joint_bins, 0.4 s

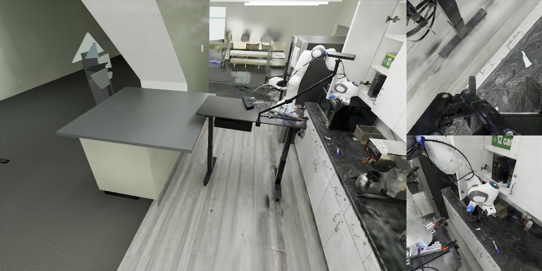R joints -12 11 -4 -137 11 133 20, 424 -96 396, -21 19 -96, 71 70 -1, 63. Camera -323 -2318 1355, -24 81 -54, 96 28 0

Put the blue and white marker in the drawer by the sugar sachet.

119 156 127 145 143 137 128 155
